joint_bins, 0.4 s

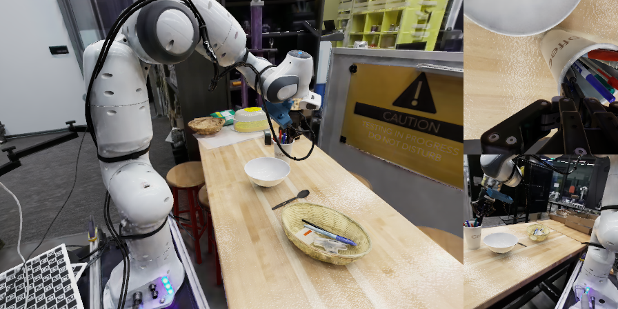R joints 10 4 0 -121 19 138 1, 598 151 151, 19 26 -95, 5 96 27, 8. Camera 3 -513 543, 39 80 -46, 88 -47 -6

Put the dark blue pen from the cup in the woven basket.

124 113 127 132 123 109 131 0
